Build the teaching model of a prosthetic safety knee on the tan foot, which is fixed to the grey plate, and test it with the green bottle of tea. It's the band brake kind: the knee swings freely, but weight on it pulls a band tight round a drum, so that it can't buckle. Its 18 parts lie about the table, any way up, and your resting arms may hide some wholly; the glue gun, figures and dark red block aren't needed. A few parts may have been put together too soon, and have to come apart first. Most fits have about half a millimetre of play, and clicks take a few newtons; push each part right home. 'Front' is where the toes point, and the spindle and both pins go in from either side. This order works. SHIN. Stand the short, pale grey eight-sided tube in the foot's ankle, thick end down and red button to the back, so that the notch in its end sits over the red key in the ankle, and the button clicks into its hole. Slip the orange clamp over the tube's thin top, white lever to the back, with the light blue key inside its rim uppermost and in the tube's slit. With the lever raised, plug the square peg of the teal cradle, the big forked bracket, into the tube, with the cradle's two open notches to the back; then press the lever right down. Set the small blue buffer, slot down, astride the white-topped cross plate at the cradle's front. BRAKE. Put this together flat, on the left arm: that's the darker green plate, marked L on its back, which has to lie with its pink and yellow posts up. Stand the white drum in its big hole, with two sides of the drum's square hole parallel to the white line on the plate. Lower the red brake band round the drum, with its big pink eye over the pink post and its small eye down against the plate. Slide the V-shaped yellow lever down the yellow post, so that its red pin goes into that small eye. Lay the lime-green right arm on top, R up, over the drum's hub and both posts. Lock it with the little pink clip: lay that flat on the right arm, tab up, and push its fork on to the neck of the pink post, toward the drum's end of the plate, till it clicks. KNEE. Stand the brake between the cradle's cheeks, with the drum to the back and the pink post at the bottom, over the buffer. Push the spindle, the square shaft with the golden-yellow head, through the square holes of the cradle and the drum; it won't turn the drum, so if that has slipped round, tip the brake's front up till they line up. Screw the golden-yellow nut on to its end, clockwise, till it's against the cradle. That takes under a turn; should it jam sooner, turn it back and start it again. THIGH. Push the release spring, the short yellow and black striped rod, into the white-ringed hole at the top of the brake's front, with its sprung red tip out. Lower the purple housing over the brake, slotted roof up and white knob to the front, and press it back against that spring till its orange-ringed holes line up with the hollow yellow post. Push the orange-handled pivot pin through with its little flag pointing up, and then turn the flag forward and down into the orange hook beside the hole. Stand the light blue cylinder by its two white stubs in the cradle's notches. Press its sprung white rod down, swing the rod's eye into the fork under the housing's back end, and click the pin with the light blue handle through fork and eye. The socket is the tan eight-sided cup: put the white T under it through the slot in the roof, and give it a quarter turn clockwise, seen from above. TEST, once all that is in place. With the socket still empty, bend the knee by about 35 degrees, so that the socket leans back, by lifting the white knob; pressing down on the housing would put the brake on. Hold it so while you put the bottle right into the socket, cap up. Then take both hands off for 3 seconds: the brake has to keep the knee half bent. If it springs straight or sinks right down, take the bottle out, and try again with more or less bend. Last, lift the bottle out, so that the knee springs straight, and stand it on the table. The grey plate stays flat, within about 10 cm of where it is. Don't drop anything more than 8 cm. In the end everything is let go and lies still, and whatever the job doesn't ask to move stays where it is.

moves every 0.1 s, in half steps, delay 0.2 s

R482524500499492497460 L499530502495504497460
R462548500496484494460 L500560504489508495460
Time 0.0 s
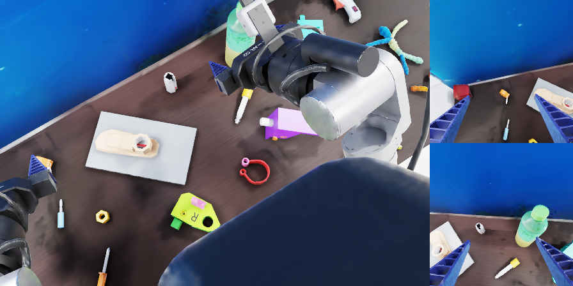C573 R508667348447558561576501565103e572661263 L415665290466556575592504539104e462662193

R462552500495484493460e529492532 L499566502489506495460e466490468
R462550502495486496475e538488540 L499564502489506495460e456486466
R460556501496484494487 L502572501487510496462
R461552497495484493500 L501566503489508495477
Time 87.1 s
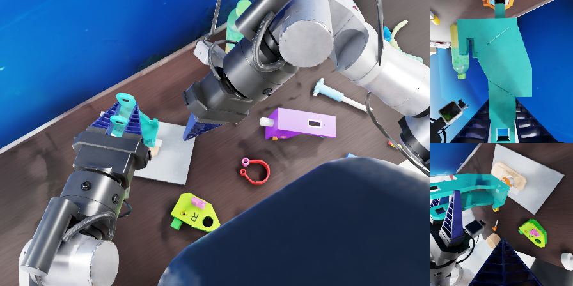C573 R488674306438574474573567517000e586638302 L464670321516535592401500517028e458661189

R487526500532484511500
R488526501532484511500
R488528501533484509500
R488526501533484509500
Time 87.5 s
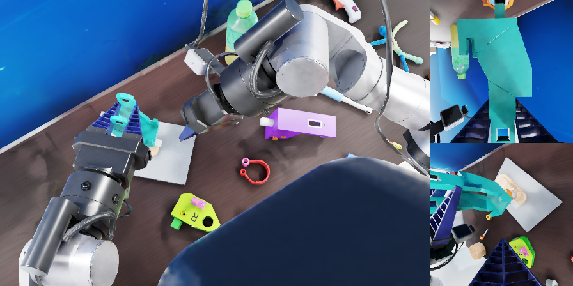C573 R485680308434574487563564545000e589641299 L464670321516535592401500517028e458661189

R489526499532482511500
R487526498534482512500
R488528501535484510500e513520468
R489528499532484511500
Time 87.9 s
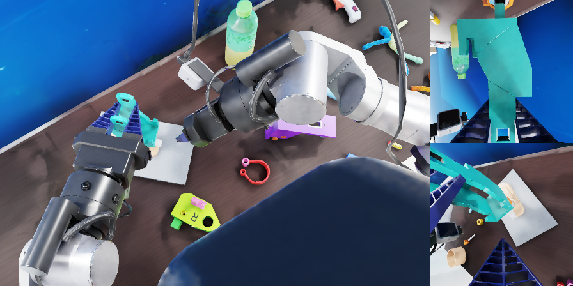C573 R483685309430572496553555564000e592642295 L464670321516535592401500517028e458661189

R487526498531484510500
R488528501533484509500
R488528501532484511500
R491530500532484511500
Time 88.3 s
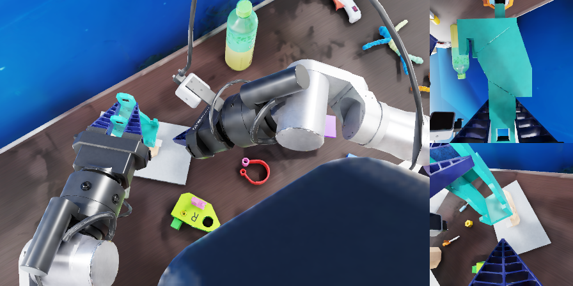C573 R481691310424565506539537584000e595646289 L464670321516535592401500517028e458661189

R492528503531486508500
R493524501525488508500
R492518498519490507500
R496514498510496503500
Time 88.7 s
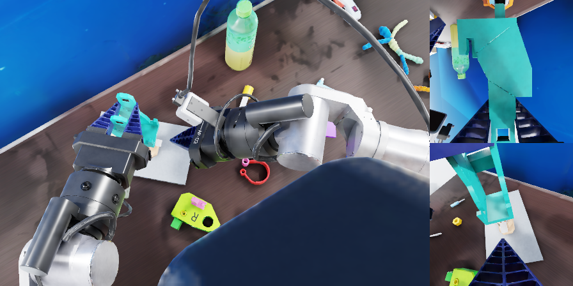C573 R479695311419557512527518595000e597647285 L464670321516535592401500517028e458661189

R497512501508496502500
R493510501512494503500
R496512500513494504500
R496512500515494505500
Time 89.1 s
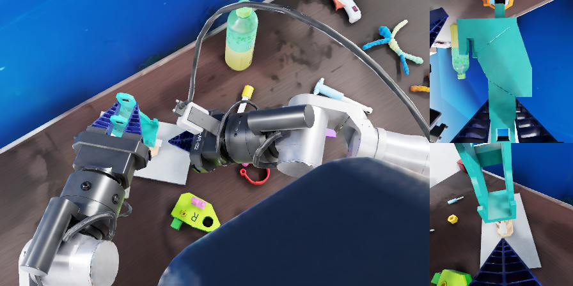C573 R478698312417554513522509597000e598647284 L464670321516535592401500517028e458661189

R496512500513494504500
R496508498505496503500
hold
hold
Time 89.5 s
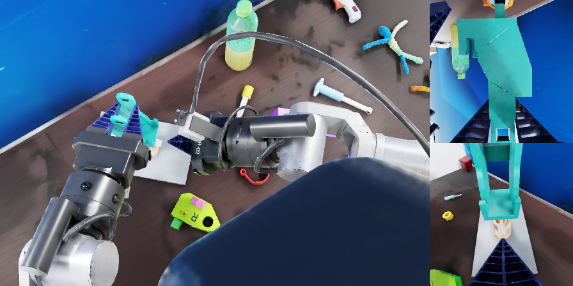C573 R477700312415550515518501598000e598647283 L464670321516535592401500517028e458661189

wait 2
L501500498
hold
L499504497
L499508497e481494493
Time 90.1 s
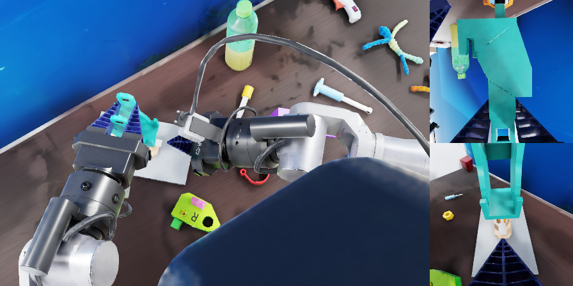C573 R477700312415550514517501599000e598647283 L464670321516535592401500517028e458661189

L501510498e478494494
L502510501
L502508501
L500508500
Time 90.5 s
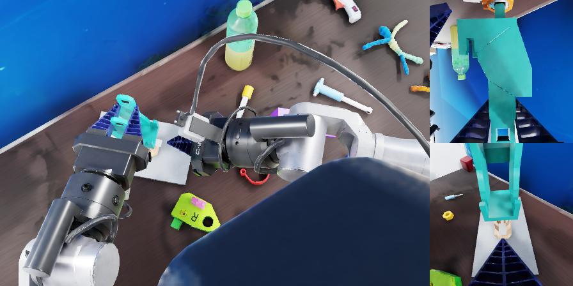C573 R477700312415550514517501599000e598647283 L464671320516535592401500517028e455660189

L500508500
L501510498
L501512498
L501514498
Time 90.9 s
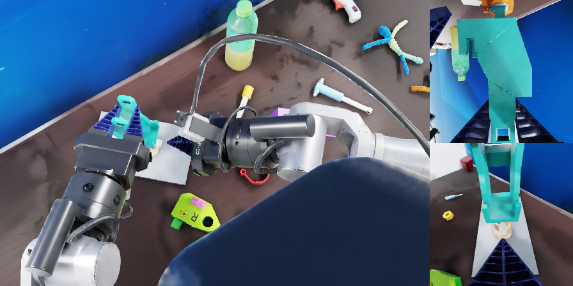C573 R477700312415550514517501599000e598647283 L464672320516535592401500517028e455660188

L500514500e487496496
L501514498e487496496
L503516499
L501514498
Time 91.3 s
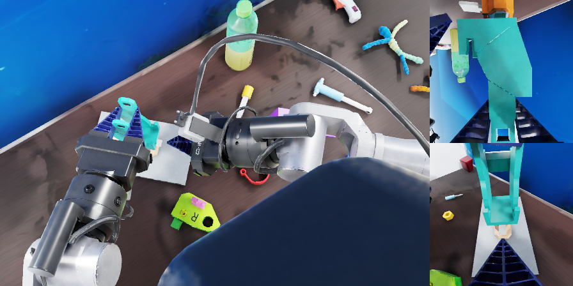C573 R477700312415550514517501599000e598647283 L464674320516535592401500516028e454659188

L501512498
L500510500
L501510498
L501510498
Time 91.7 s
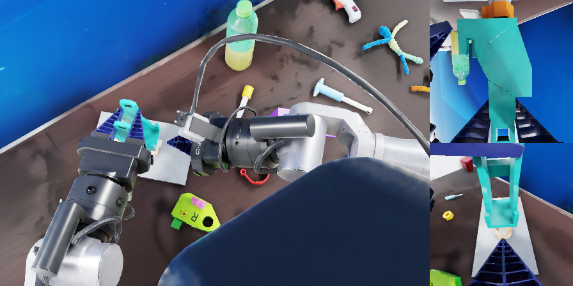C573 R477700312415550514517501599000e598647283 L464676320516535592401500517028e453659188

L501508498
L501506498
L501506498
L501506498
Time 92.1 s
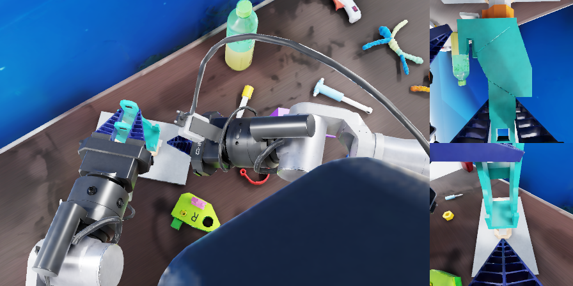C573 R477700312415550514517501599000e598647283 L464677320516535593401500517028e453659188

L501506498
L501506498
L501506498
L501506498
L499506497
L499506497
L501506498
L501506498
L501506498
L501506498
L501504498
L501504498
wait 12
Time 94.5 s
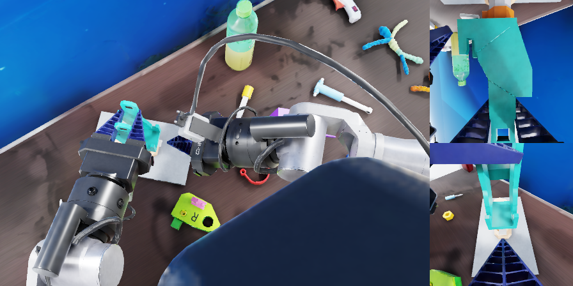C573 R477700312415550514517501599000e598647283 L464677320516534593401500517028e453659188

hold
hold
hold
L500504500
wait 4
R495502502
R492504503503500499500
R488504501
R489506499
R488506501
R493504501
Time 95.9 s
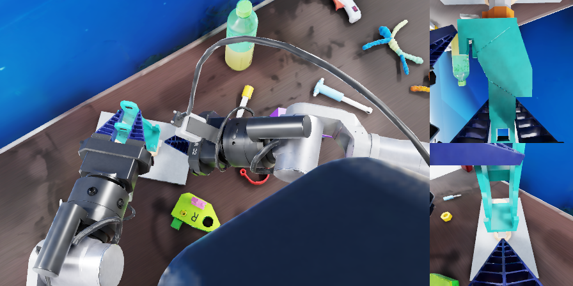C573 R476701312415550515517500599000e597648283 L464678320516534593401500517028e453659188

R493504501
R491508500
R489508499
R491508500
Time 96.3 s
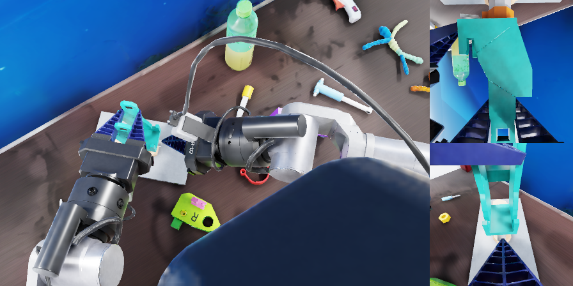C573 R474702313415550515517500598000e595649283 L464678320516534593401500517028e453659188

R493504501
R496506500
R496510500
R494512499
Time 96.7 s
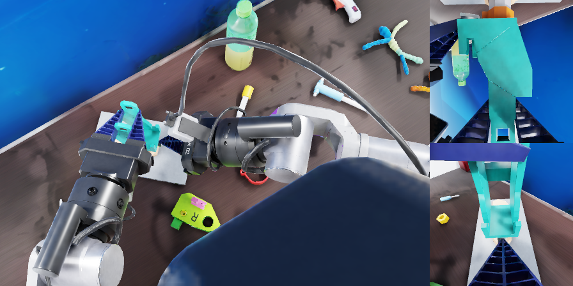C573 R473703313415550515517500599000e594650284 L464678320516534593401500517028e453659188

R494512499
R496508498
R495508497
R492510498
